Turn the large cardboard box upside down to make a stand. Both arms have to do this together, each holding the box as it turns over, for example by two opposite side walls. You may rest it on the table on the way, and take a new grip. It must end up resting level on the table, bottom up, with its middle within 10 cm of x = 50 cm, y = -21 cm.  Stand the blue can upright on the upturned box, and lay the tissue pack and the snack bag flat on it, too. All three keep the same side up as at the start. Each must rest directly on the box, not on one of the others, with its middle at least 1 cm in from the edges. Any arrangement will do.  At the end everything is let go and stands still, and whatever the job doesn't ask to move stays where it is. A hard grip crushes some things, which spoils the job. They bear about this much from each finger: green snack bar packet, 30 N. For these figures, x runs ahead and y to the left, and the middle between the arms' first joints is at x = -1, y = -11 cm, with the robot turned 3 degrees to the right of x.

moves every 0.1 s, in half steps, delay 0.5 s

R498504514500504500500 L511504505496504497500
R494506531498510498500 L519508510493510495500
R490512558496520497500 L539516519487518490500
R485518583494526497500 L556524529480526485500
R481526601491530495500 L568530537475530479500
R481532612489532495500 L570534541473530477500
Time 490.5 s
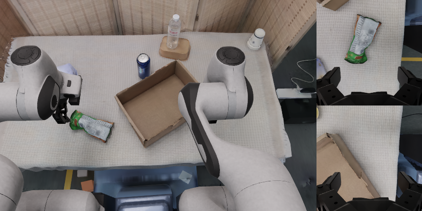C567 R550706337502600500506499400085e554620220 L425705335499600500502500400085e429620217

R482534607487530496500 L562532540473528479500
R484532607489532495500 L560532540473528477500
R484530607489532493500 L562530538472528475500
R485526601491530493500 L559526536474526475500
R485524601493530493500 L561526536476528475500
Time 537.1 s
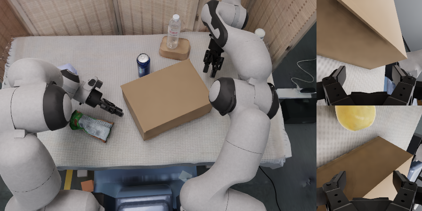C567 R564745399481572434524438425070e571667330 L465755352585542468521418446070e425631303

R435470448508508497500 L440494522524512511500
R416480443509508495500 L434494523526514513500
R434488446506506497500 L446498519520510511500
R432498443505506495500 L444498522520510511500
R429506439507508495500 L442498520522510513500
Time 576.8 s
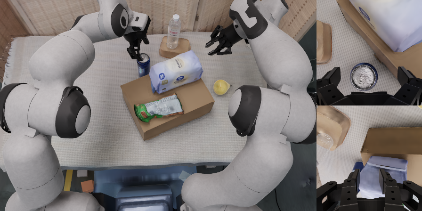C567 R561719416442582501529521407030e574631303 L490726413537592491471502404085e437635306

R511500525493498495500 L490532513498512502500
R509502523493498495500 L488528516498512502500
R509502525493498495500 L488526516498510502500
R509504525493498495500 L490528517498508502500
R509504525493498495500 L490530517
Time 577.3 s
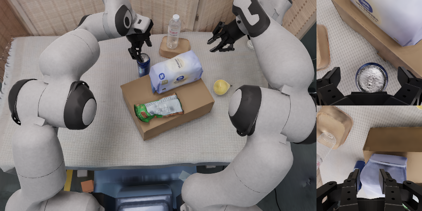C567 R562715417443582501530521407030e574631303 L492733416536592486463501407085e438641313

R509504523493498495500 L490526519
R507504521495498495500 L489522520
R507504519495498495500 L489518522
R506504517495496495500 L489514522
R506502517495496495500 L489512522
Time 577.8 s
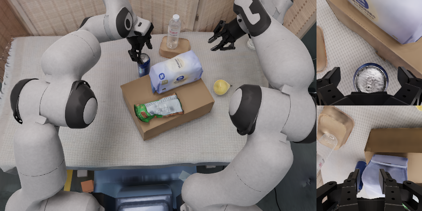C567 R563715418443582500529521407030e574632304 L492736415536592485460501409085e438642314

R503500522 L489512522
R501494524 L491510521
R499488522 L494506517
R502484514 L495498511
R503486506 L497494504
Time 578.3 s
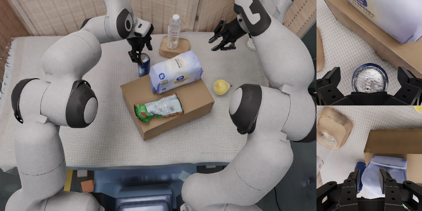C567 R564716418444583499530519407030e575633305 L491738415536592484459500409085e438643314

R502490500 L496490501
R501496496 L497492496
R499500494 L499494494
R499502492 L501498494
R499502492 L501498494
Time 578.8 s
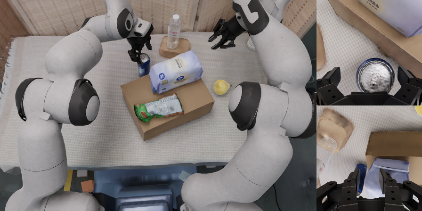C567 R564716421445583497531518407030e576636308 L491740418535592484458500409085e438646317

R499502492 L499498494
R499502492 L497498494
R499502494 L497498494
R499500494 L497500494
R501498496 L497500494
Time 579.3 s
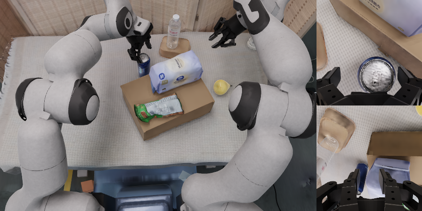C567 R564715421445583498531518407030e576636308 L490739418535592484457500410085e438647317

R501498496 L499498494
R502496498 L499498494
L499498496
hold
hold
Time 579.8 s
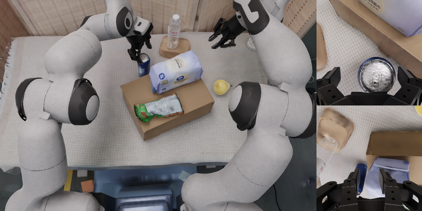C567 R564716421445583497531518407030e576636308 L490739418535592484457500409085e438647317

R502502502
R502504502
R500502502
hold
hold
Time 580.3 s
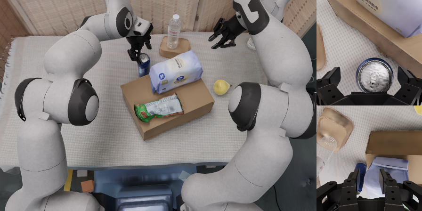C567 R563715420445583497532518407030e575635307 L490739417535592483457500410085e438646317

hold
L500520502
L500534502
L500536502
L501542504
L501542508
L501540510
L502538512
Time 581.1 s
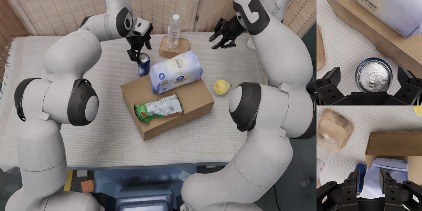C567 R564716420445584498531518407030e575635307 L490740417535592483458500409085e438646316

L504536512
L504530512
L504528512
L504528512
L504528512
